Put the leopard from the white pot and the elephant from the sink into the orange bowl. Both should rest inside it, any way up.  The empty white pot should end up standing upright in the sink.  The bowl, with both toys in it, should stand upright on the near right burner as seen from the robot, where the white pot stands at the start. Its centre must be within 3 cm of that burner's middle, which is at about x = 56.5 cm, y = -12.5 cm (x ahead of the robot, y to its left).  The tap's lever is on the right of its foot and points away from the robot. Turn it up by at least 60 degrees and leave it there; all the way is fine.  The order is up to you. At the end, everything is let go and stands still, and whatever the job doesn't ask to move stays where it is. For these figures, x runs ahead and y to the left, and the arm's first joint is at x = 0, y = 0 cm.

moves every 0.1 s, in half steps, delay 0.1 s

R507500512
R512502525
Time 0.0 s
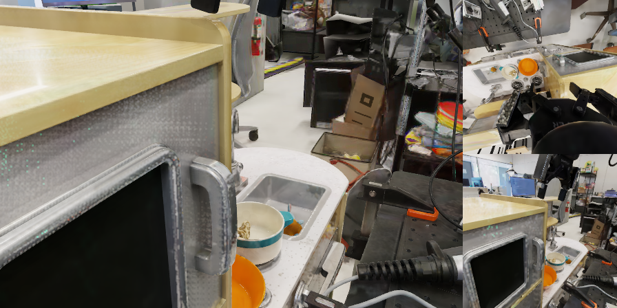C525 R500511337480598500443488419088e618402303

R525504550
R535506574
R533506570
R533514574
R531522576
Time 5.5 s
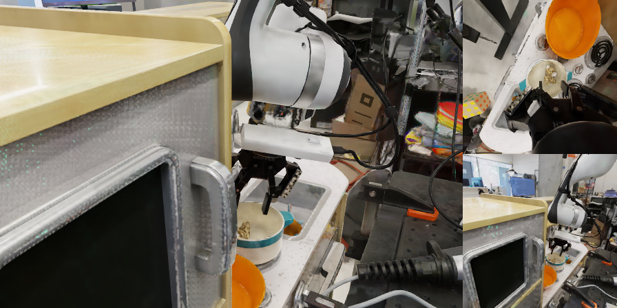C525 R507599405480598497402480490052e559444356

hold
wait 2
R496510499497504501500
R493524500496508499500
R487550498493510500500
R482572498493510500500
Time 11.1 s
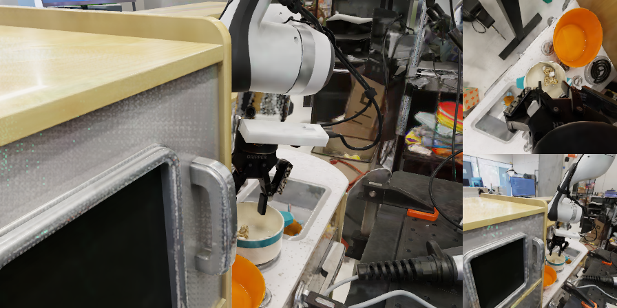C525 R505601404489598482407483468055e558448359

R500572488498492496500
R496572488499494497500
R493560493
R491548496
R492528502
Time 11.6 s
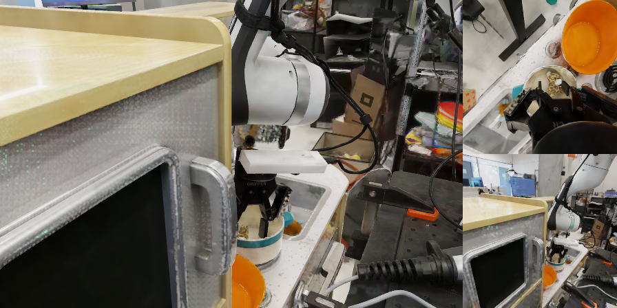C525 R506613401491598480407485466055e556456361

R493512503
R495502504
R495498504
R498498503501498498460
R499498502501498498460
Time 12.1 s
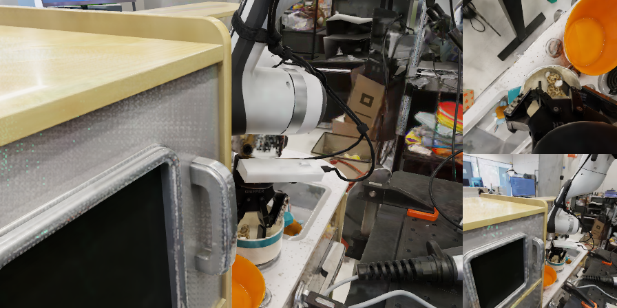C525 R505616401491598480407484466054e555459361

R500500500501498498460
R503502499501498498460
R509504497499500497468
R508502498499500497472
R507500500499500497472
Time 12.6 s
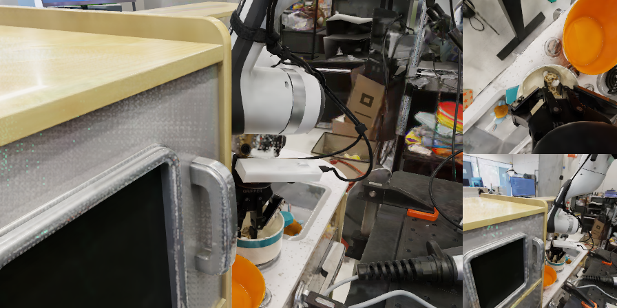C525 R504616401491598480408484465028e555459361

R504498501501500498472
R504498501
hold
hold
hold
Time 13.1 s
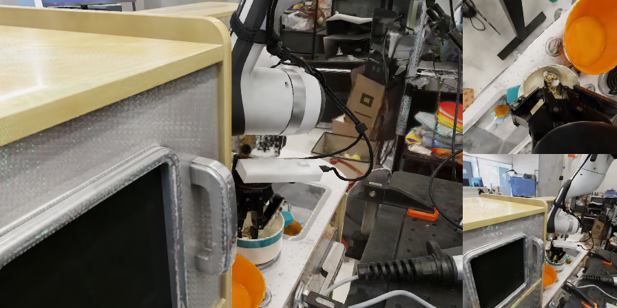C525 R505616401491598481408485465028e554459361

R504488501
R506478502
R510460507
R512442508
R511426505
R509416501
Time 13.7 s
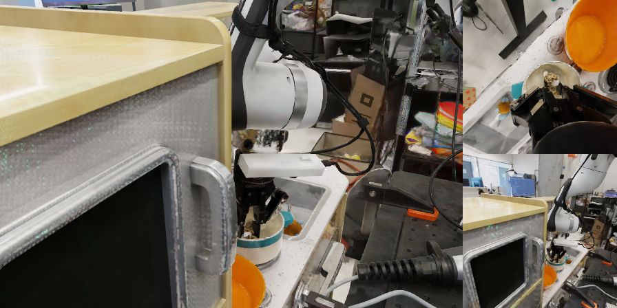C525 R506613403492598482407485465028e555457361

R506408494
R506404487
R505416482
R504428479
R505450482
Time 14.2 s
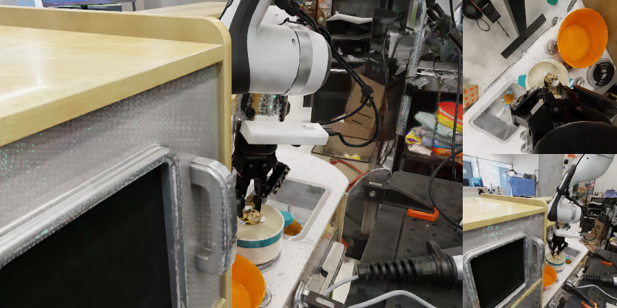C525 R506599404491598481408485464028e558448358

R505468484
R506480487
R505486489
R504488491
R502488494
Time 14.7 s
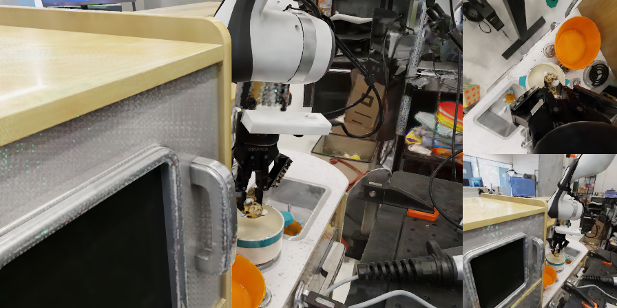C525 R507597403491598481408485464028e559444356

R499488494
R499492497
R498496499
hold
hold
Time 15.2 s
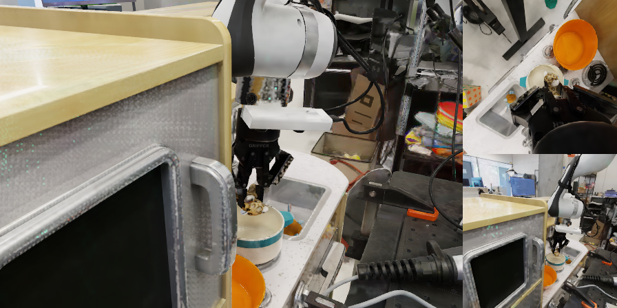C525 R507595402491598481407485465028e560443356

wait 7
R492504490497502501490
R487506480494504501490
R474510456489510502490
R461512436486514503490
R452514420483520503490
R447516413481522504490
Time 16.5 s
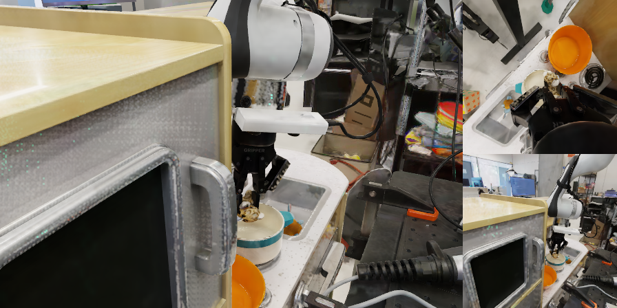C525 R504595396491597477406484469028e559443355

R450516412481524504490
R452514413481524504490
R451514415480524506490
R449514414480524506490
R463510440485518505490
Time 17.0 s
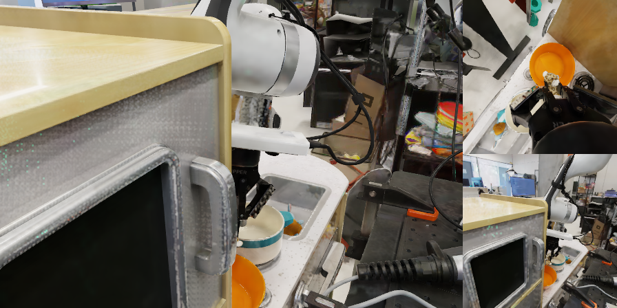C525 R495598380486593467404480483028e557444354

R463514440485520505490
R461516436483522503490
R464516445486520503490
R467536452488516504490
R469556463491514503490
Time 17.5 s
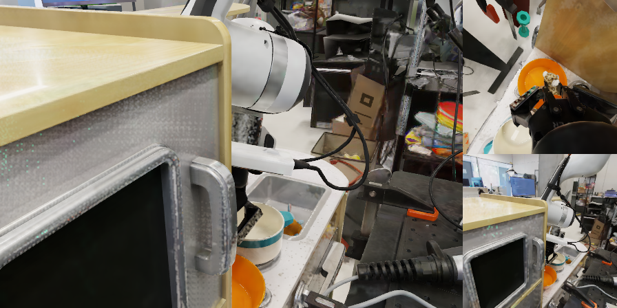C525 R489600367483590460403479494028e555447354

R472574477495512504490
R473586490498510503490
R474578500499508504490
R475566505501508506490
R475544510501506506490
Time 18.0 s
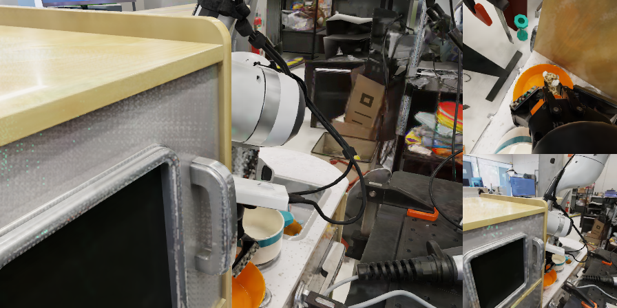C525 R489610361483589457402480497028e552454355

R476526511502506508490
R478512512502506508514
R479506510502504508514
R482506510502504508514
R485506509500504507507
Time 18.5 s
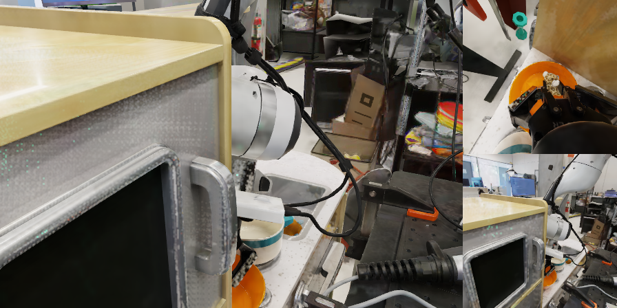C525 R487614362482589457402479499038e551458356

R488508507501504506500
R494508506
R495506504
hold
hold
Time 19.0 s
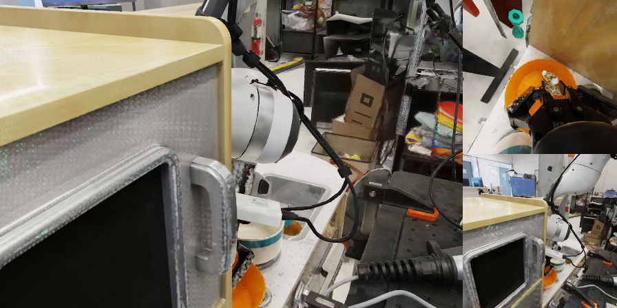C525 R486615363479588458403477500041e551459357

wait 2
R505484503
R507472507
R515444522501498498500
R522418532501496498500
R544400557508486496500
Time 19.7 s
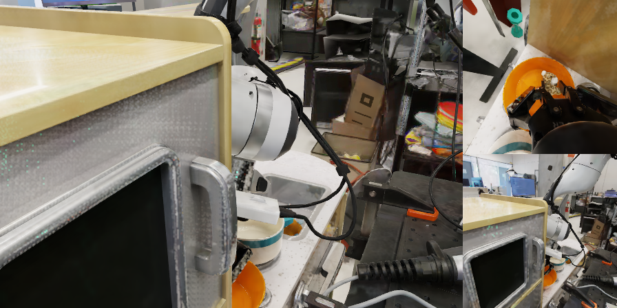C525 R484613365477588459403476501041e552458357

R568390576512478489500
R580402582514472486500
R584418577515472484500
R580434567517472482500
R568452545513478484500
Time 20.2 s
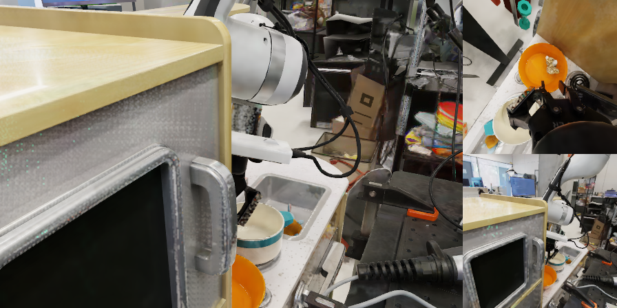C525 R490599381483592465403478488041e556448356

R566466546513478484500
R567474551515476484500
R572478565517474482500
R563478553513478484500
R560478558513478484500
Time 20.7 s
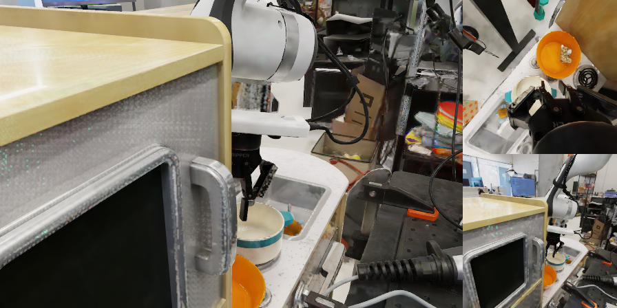C525 R499595393492596473405484474041e558444355

R558480565514476486500
R560482576515474484500
R552482563512478486500
R552484566513478487526
R554488571514478486526
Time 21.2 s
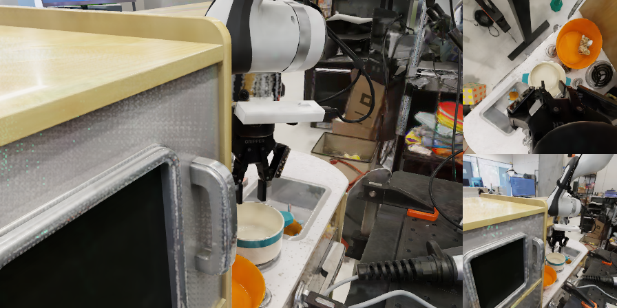C525 R508594406499598481408491462042e559444356

R557490581515476484524
R549492571514480486514
R548502572514480486505
R548510577516478487500
R551518586519476486500
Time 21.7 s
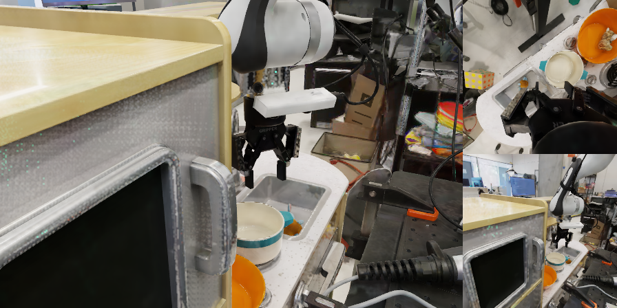C525 R516593418505599489413499451068e559445357

R544516575515480488500
R544532572515482488500
R541544572514484490500
R542554578514482490500
R537548567511486491500
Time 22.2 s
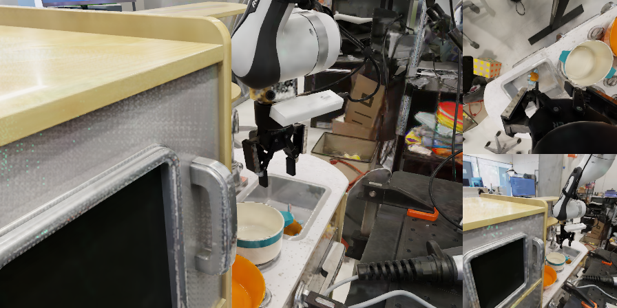C525 R523600431510599498419507442068e558452361

R533558563511488491500
R529562558510488492500
R527566554510488492500
R524556547508490491500
R520550539507492493500
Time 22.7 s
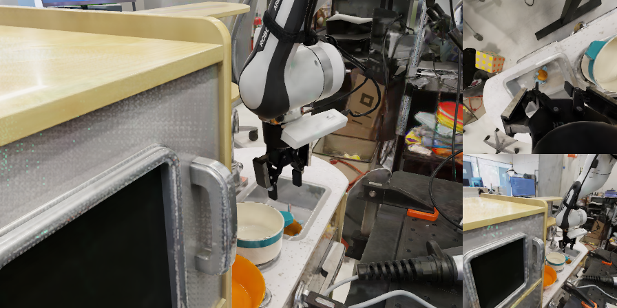C525 R528610438512599502422511438068e557461365

R513540535506494494500
R511534531506494494500
R510526528505496496500
R510522525505496496500
R509518523505496496500
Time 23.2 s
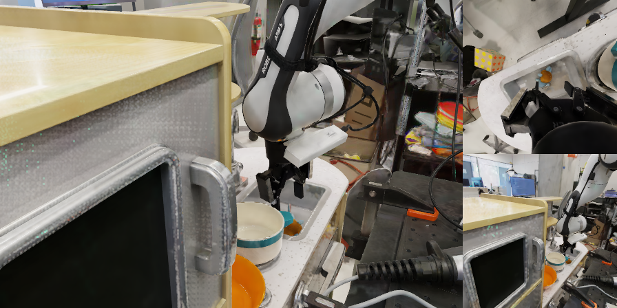C525 R530619440513599504423513437068e557469367

R508514520503496495500
R508514520503496495500
R508514520503496495500
R508508520503496495500
R507504519503496495500
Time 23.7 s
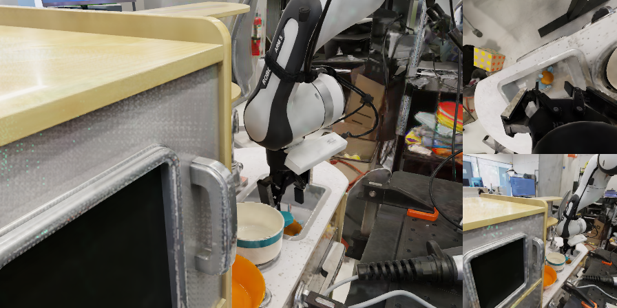C525 R530623441514599504424513437068e557473368

R507498519502496497500
R506494516
R506492516
R507492514
R505494511
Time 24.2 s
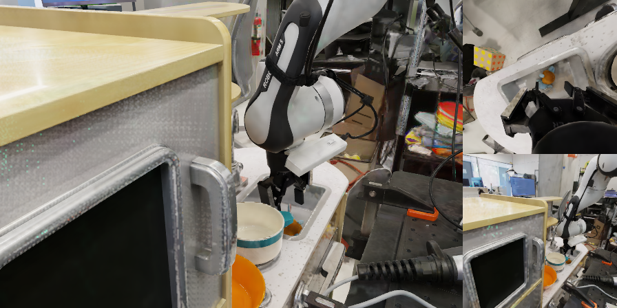C525 R531623442514599505424514436068e557474368

R506496506
R503498502
hold
hold
hold
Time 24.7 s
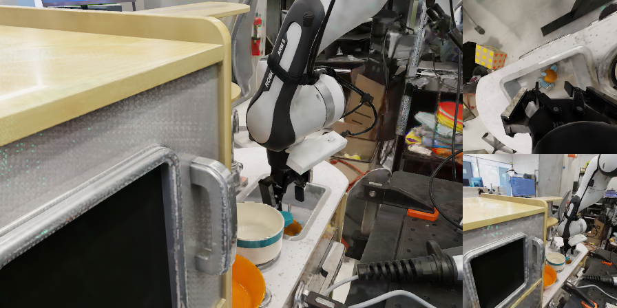C525 R531623444514599506426515435068e558474369

hold
hold
hold
hold
R500502500502504497500
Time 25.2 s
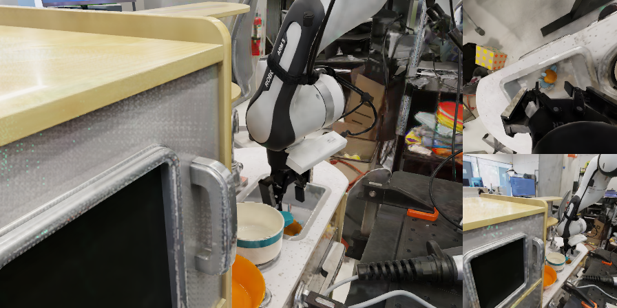C525 R531623443515599505425515435068e558474369

R500506500501508496500
R500514500501516491500
R501524503499522487500
R499530504500522486500
R497534508502522487500
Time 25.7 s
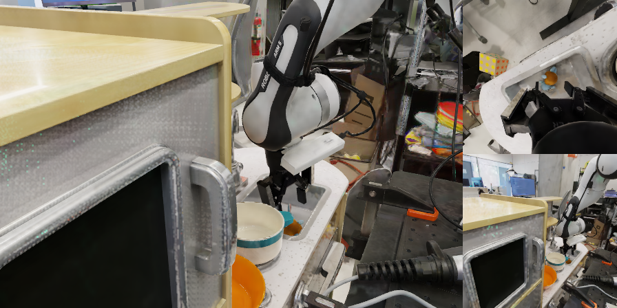C525 R532624443519598502420517442068e557476368

R499548509501516491500
R504558508502512494500
R507562507502506497500
R509562508
R504554508
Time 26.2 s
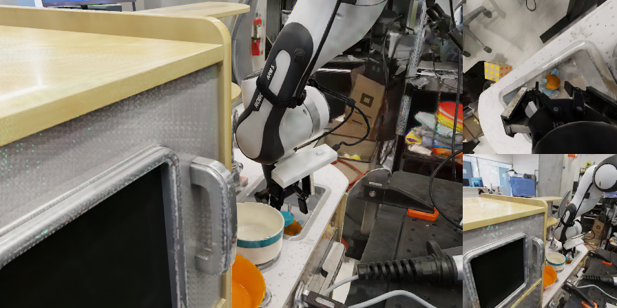C525 R534631443526597501417523449068e556485368

R502546508
R499530509
R498518511
R496510509
R497504508
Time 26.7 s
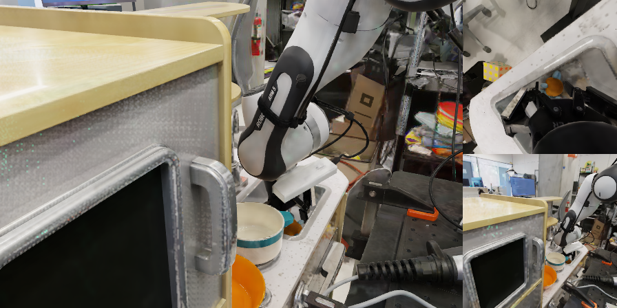C525 R535638443527596501417524449068e556492368

R498504506499502504460
R499504504498502503460
R499504502498502503460
R497504501498502503460
R497504498499500502460
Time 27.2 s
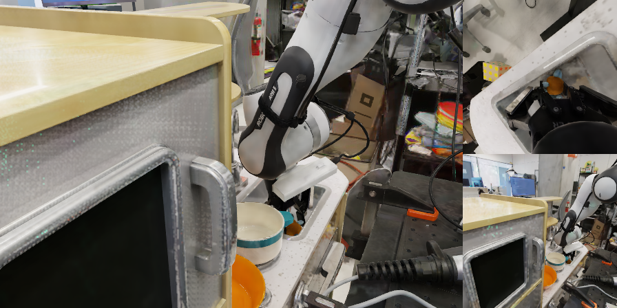C525 R535638444526597501416523450048e557492368

R498504496499498502460
R499502497499498502460
R499502497499498502460
hold
hold
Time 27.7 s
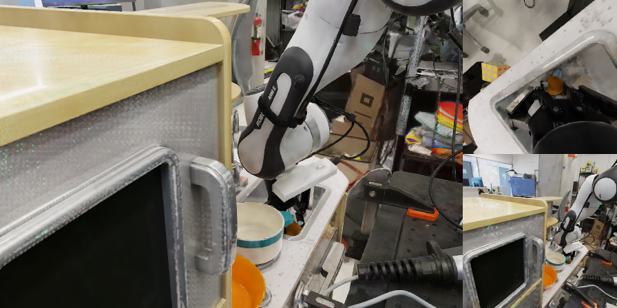C525 R534638444525597501416522450046e557493368

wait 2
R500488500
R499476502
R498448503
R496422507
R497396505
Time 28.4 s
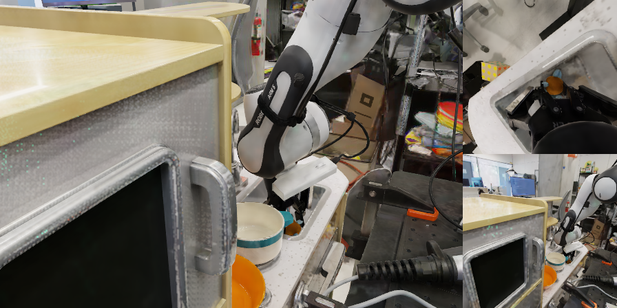C525 R534637445525597501416522450046e557491368

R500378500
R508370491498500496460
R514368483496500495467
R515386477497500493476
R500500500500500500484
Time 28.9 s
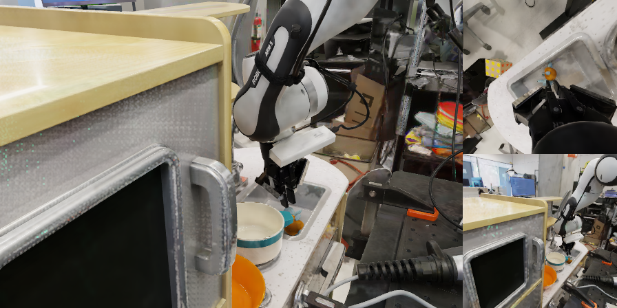C525 R531620449522598502416520450011e556480368

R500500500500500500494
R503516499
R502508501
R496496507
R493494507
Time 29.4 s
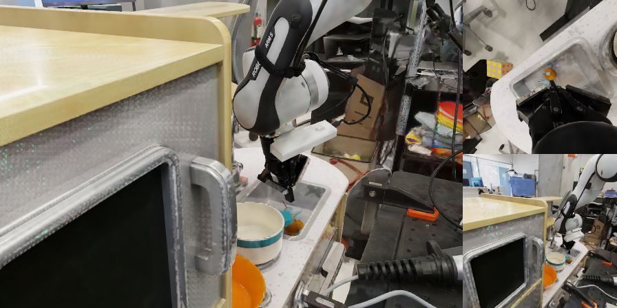C525 R532619448523597501416520450000e556477368

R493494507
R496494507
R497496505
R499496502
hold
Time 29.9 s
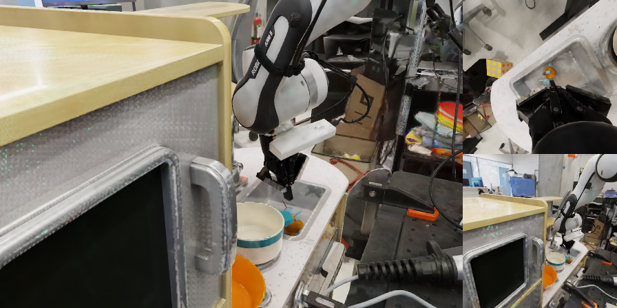C525 R531618449522598501416520450000e556477368

hold
hold
hold
hold
R502502497499498502540
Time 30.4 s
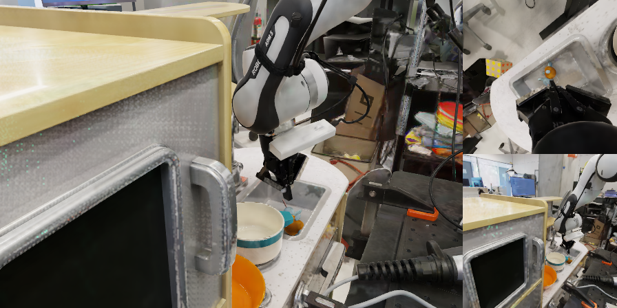C525 R531619449522598502416520450000e557477368

R503506495496496502540
R506510494495492504540
R506512494494488506540
R508516496493486507540
R509520494493484507532
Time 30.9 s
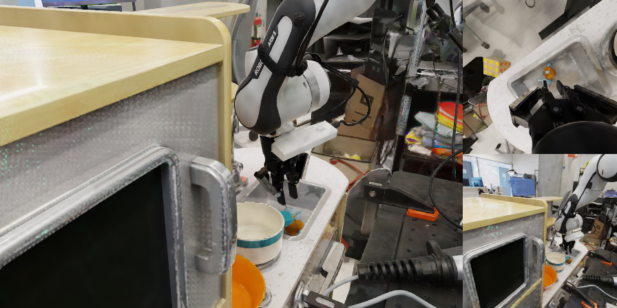C525 R531620448520598500417517447036e558477370

R511532491494486506523
R513546492495488504513
R514560490496490502500
R513568494497492501500
R510568499
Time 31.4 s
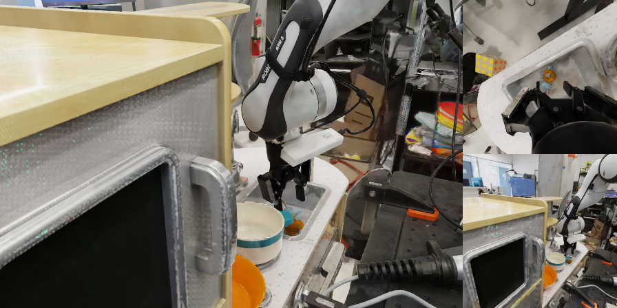C525 R533625447516599498420512442063e561479372

R504552505
R502546508
R500538507
R500536507
R500534507
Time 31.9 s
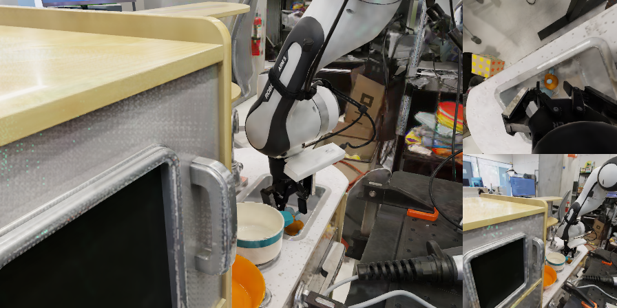C525 R534632446516599497420512441063e561485373

R503534507
R503534507
R503534507
R501530506
R501526506
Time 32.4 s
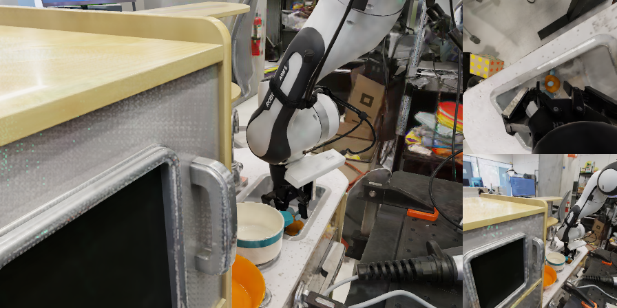C525 R535636446516599497420512441063e562489373

R498520506
R498516506
R499514504
R499512504500498500460
R501512503500498500460
